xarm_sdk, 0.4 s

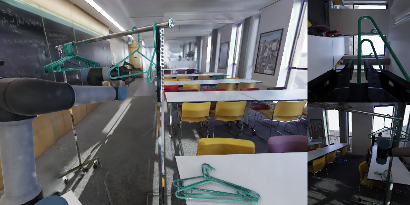R 528 214 646, 83 -55 0, 0 0 100, 23. Camera 37 -504 723, 61 74 -28, 77 -64 -3
arm.set_servo_cartesian([528.1, 213.8, 645.8, 90.1, 0.4, 56.3])
arm.set_gripper_position(227)

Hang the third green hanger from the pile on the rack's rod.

arm.set_servo_cartesian([524.3, 221.5, 646.0, 90.1, 0.4, 56.6])
arm.set_gripper_position(226)
